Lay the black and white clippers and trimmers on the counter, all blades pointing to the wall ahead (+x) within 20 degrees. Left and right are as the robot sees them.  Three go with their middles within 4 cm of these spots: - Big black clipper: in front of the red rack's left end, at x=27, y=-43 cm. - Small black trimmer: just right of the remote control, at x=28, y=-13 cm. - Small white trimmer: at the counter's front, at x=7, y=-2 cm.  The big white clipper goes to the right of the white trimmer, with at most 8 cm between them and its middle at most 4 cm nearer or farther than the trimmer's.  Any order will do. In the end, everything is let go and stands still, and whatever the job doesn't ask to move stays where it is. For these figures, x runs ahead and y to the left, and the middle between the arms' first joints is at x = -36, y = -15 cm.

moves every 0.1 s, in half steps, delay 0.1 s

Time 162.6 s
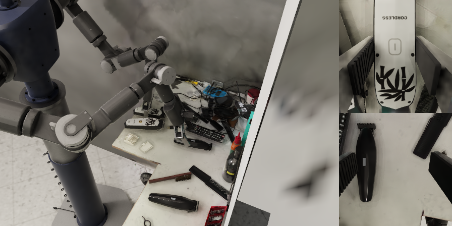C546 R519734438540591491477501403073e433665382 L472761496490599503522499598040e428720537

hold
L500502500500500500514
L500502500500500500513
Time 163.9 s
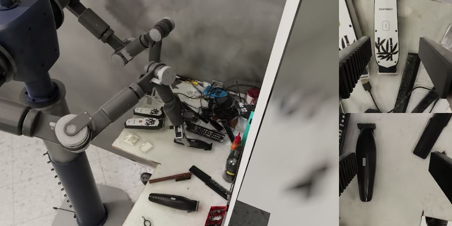C546 R519734438540591491477501403073e433665382 L477741499490599502522500598050e442711538

hold
hold
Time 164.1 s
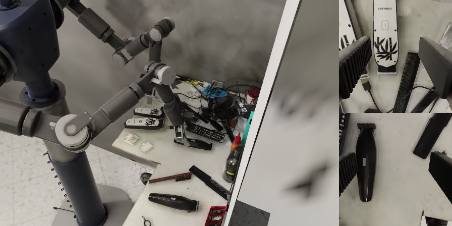C546 R519734438540591491477501403073e433665382 L477741499490599503522500598050e442711538

hold
hold
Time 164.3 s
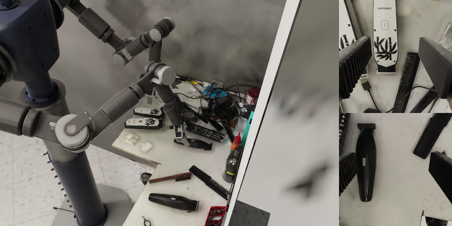C546 R519734438540591491477501403073e433665382 L477741500490599503522500598050e442711538

hold
hold
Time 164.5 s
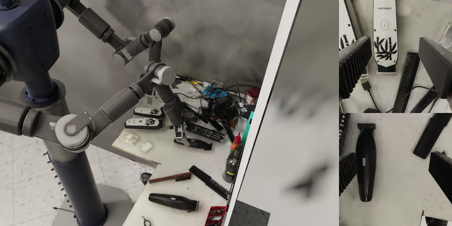C546 R519734438540591491477501403073e433665382 L477741500490599503522500598050e443711539

hold
hold
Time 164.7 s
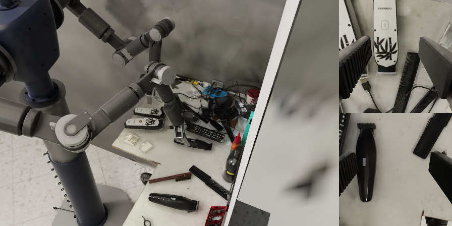C546 R519734438540591491477501403073e433665382 L477741499490599503522500598050e443711539

hold
hold
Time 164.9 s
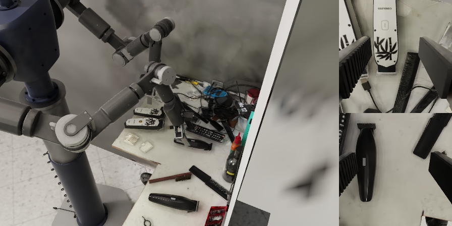C546 R519734438540591491477501403073e433665382 L477741499490599503522500598050e443711539

hold
hold
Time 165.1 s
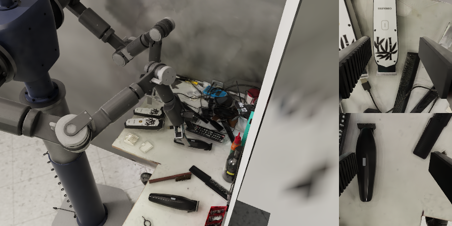C546 R519734438540591491477501403073e433665382 L477741499490599503522500598050e443710539

done
